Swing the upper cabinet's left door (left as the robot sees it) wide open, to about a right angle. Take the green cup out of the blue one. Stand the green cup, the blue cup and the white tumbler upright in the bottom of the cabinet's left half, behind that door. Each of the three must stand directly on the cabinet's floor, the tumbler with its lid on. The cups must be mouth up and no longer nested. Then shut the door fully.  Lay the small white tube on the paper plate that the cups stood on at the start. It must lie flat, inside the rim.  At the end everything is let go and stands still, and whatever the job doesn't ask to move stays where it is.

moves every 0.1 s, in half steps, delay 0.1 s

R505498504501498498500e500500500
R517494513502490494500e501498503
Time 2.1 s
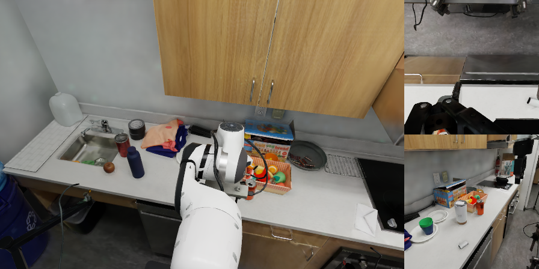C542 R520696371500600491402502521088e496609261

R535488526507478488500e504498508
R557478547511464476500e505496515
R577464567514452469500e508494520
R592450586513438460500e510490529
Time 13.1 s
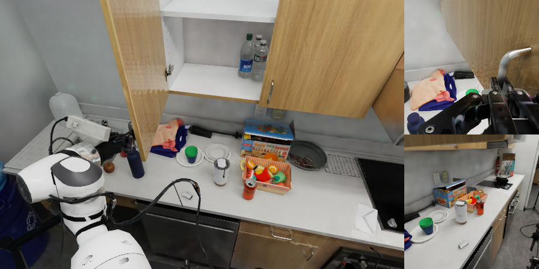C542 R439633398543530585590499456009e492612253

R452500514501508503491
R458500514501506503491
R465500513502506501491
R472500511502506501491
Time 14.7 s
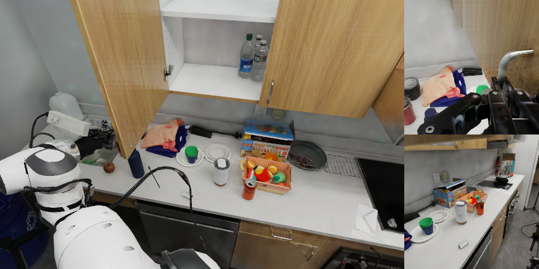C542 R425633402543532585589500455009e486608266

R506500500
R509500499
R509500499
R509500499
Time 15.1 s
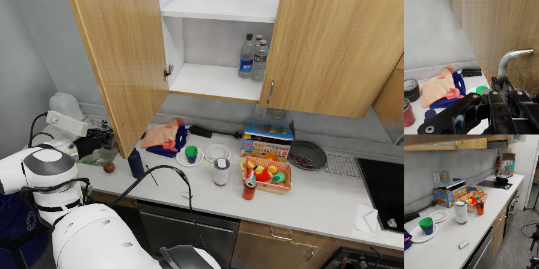C542 R425633402544531584589500454009e485608267

R509500499
R509500499
R509500499
R506500500
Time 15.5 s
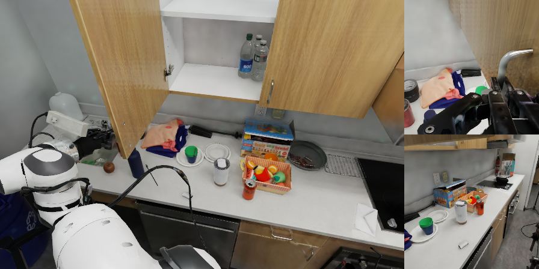C542 R425633402544531584588500453009e485608267

R506500500
R506500500
R504500500500500500514
R505500498500500500513
R496500471500500500513
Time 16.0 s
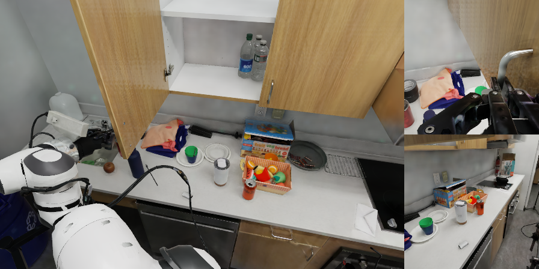C542 R426633402545531584588500453017e485608267

R480500444
R468502413
R462506390
R468508392
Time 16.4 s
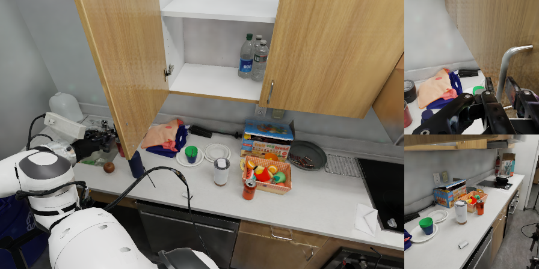C542 R425632398546531583588500452022e486609265

R505518408
R539530423
R568540433
R582544441
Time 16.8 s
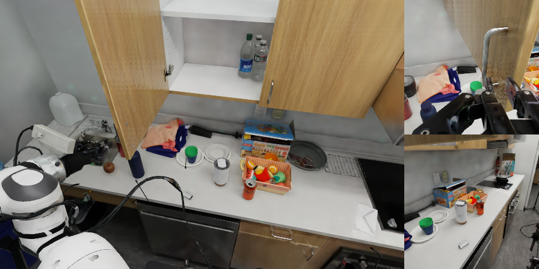C542 R426634385547530583587499451022e489611256

R584546446499494502500
R583546448499492502500
R561538457499490504500
R560542460499490504500
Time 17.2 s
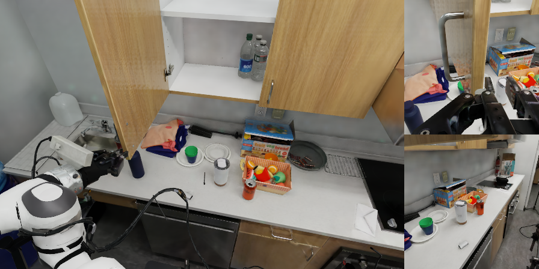C542 R439639380549529582586499449022e496615246

R563548464499488504500
R571556465497488503500
R554548469496488505500
R549556478496488505540
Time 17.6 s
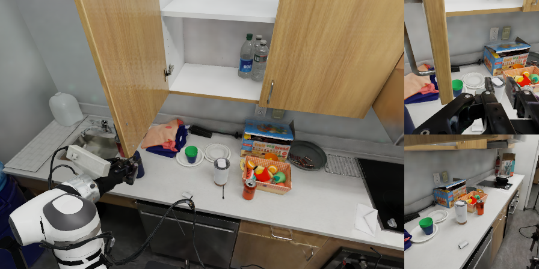C542 R450644377549529582586499449022e502619239

R544566486496488505540
R548580497497488503540
R533568497499490504540
R525572507499490504540
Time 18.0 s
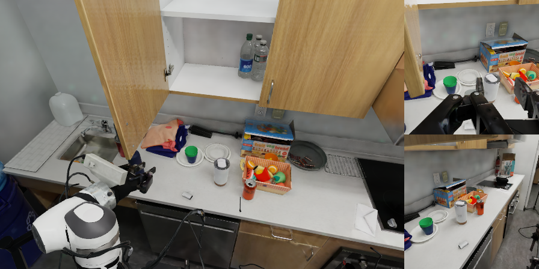C542 R457651376549530582586498449047e506622235

R515576518500488504537
R515586529500488504529
R509570527500490504520
R507576533499492504512
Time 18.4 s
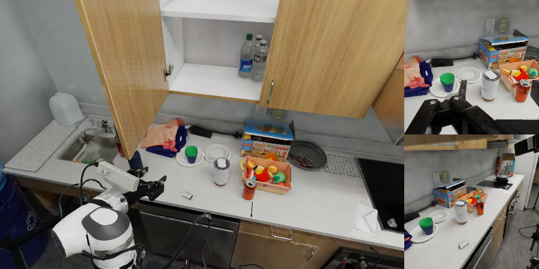C542 R462662379548529583586499450086e505623234

R501580537498492506500
R500592545498490506500
R495578537497492503500
R495582537497492503500
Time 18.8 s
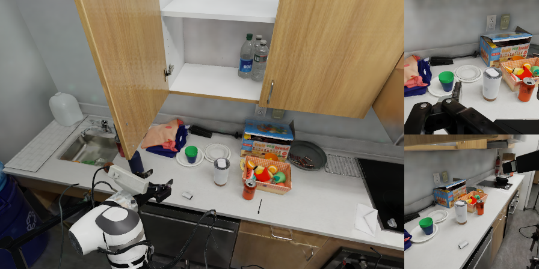C542 R465670384548529583587499450088e502621236

R492586538497492503500
R495594543497492503500
R494582534496492505500
R492584538494492504500e464466568
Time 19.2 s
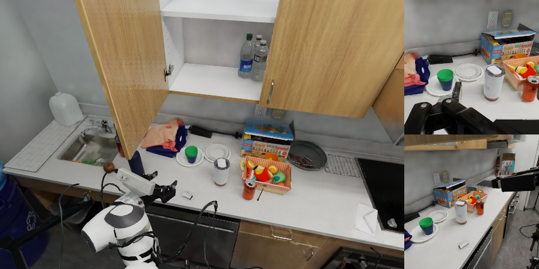C542 R468682390548528583587499450088e495617243

R490586543496492505500e465462583
R492594550496492505500
R486582542493494506500
R484582548493494508500
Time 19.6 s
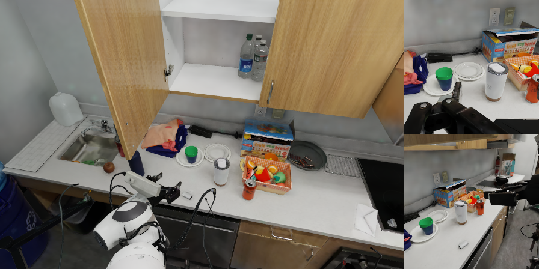C542 R471691396548527584587499450088e489612253

R480580554493494508500
R483586564493494506500
R483576551493494506500
R485576556493496506500
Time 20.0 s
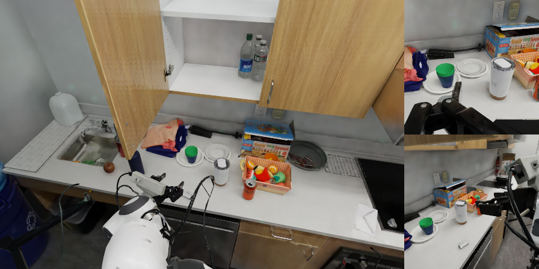C542 R472700404547528584588499452088e486609267

R484576560494496504500
R486582567494496504500
R484572554494498504500
R482576559493498506500
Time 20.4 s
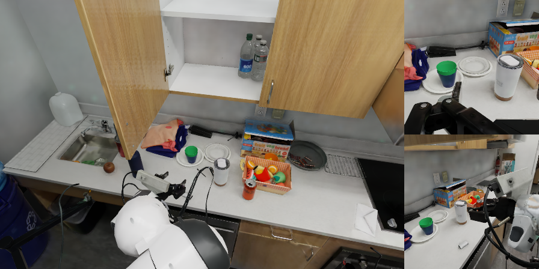C542 R473707411546527584588499452088e486606282

R482576566493498506500
R481580574494496504500
R483570558494498504500
R483574562494498504500
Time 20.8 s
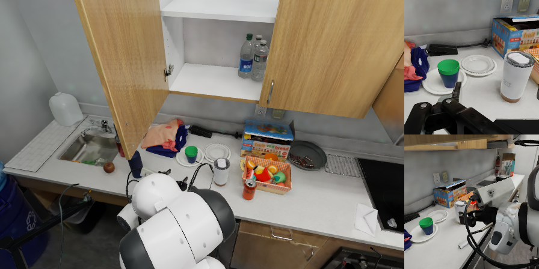C542 R474715422546528584588500452088e490608302

R484572567494498504500
R484574577494498504500
R486566561492498504500
R484568565492498504500
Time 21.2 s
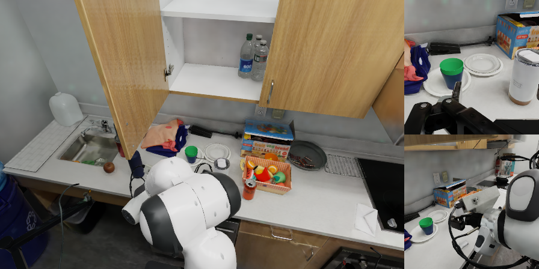C542 R475721432546528584587501451088e495612318

R483566568493498502500
R481566578494496500500
R481558563494496500500
R480562565493496497500
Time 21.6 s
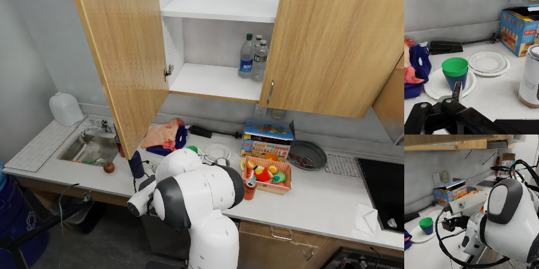C542 R476726441547529584587503451088e499617328

R476564570493496497500
R475564578493494495500
R472556562493494495500
R474560565493494495500
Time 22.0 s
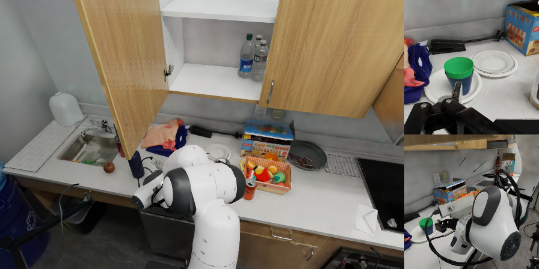C542 R477733452547529583587503450088e502625339

R472560569493494495500
R471562579493494495500
R470554563493494495500
R469556565493494495500
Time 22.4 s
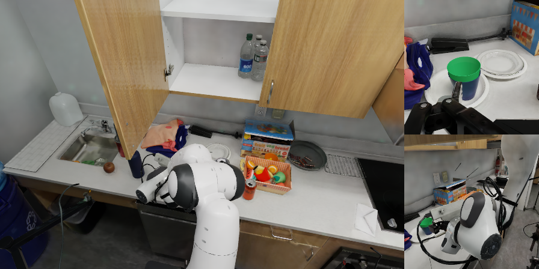C542 R478739463547529583586503450088e503633347

R468556563493494495500
R466552562493494495500
R466550558493492495500
R464544546493492495500
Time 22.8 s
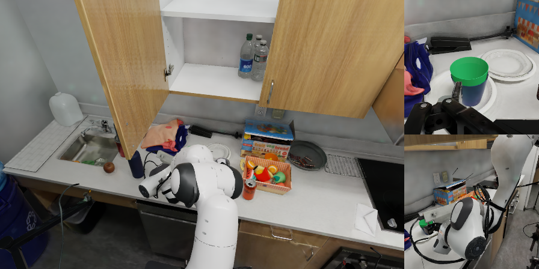C542 R478744471548529583586503449088e503640353

R464540538493490495500
R463536531493490497500
R462532527493490497500
R461528524493490497500
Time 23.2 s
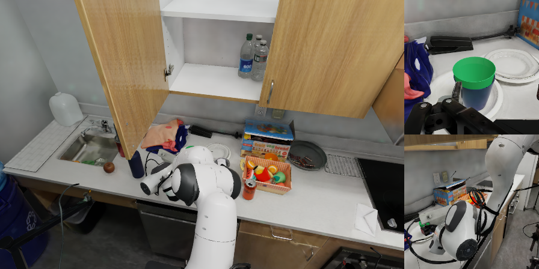C542 R479747476549529582585503448088e503646356

R460528521493490497500
R459528519493488497500
R459528519491488497500
R460526515491488497500
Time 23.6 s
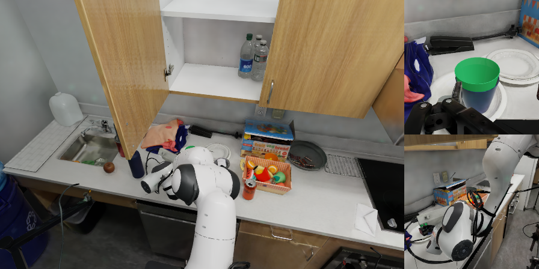C542 R479748479550528582585503448088e503648357

R460522511493488497500
R459520506493488497500
R459518502493488497500
R460518500493488497500
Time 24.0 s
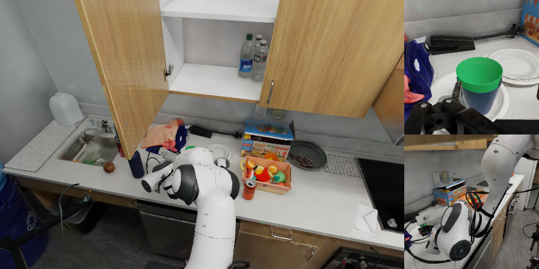C542 R479749480550529582585503448088e503650358

R460516500493488497500
R466512500494490498500
R477508500496494499500
R489504500
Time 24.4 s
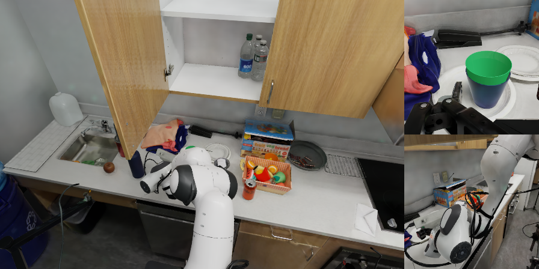C542 R474751480546530584588500452088e501650358

hold
R504502500
R504502500
hold
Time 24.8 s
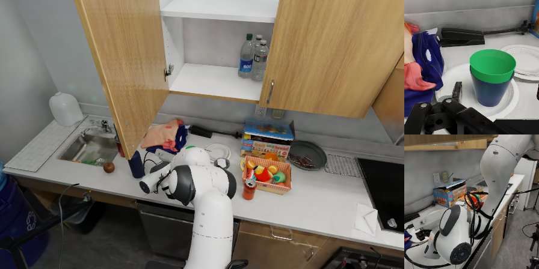C542 R474751481545530584588500452088e501650359

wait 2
R513514522
R526528546
R535536562
R537534573
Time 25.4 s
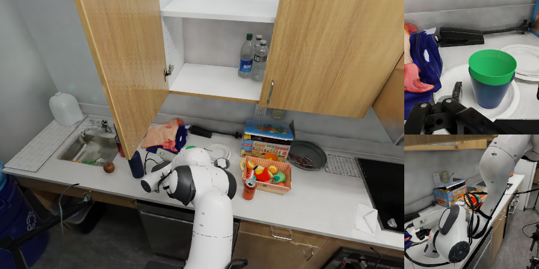C542 R477753484546531583588500452088e501653360

R533528572
R523518560
R519510552
R515504546
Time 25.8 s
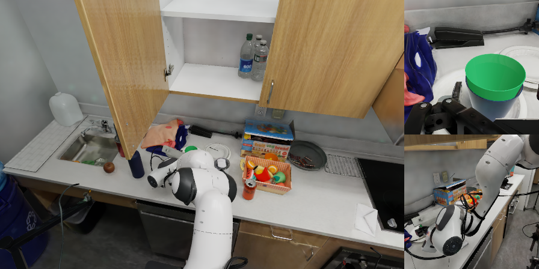C542 R482756493546531583587500451088e502660362

R514502542
R513500535
R511502528
R510502525
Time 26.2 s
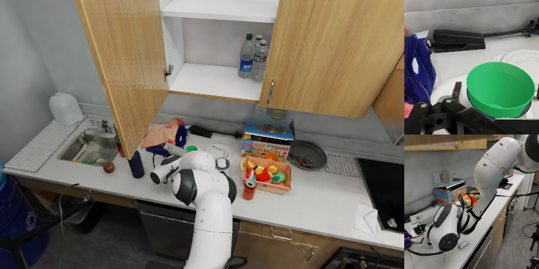C542 R484756498546531583587500451088e502663364

R509502522
R509500522
R510500519
R511500515
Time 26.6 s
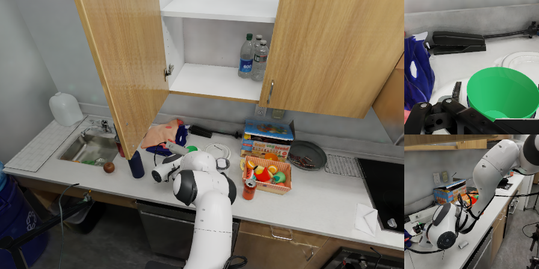C542 R485756500546531583587500451088e502665364

R509502510
R506502507
R502500505
hold
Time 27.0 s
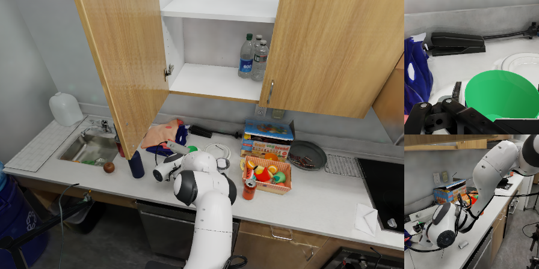C542 R486757501546531583587500451088e503666364

hold
hold
hold
hold
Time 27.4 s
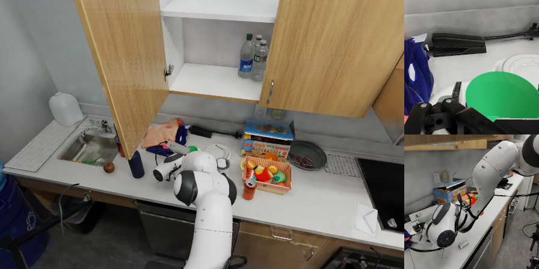C542 R486756501546531583588500452088e503666364

hold
hold
hold
R498500499500500500460
R498500499500500500460
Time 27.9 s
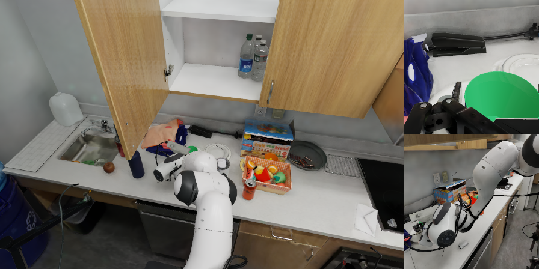C542 R486757502546531584588500452085e503666364

R498500499500500500460
R501500498500500500460
R501500498500500500460
R501500498500500500460
